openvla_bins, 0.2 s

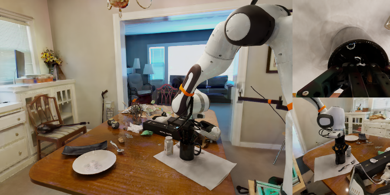R 232 273 921, 3 98 21, -64 -14 75, 15. Camera 519, -1 -98 -19

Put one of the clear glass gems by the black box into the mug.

128 128 128 127 128 128 0
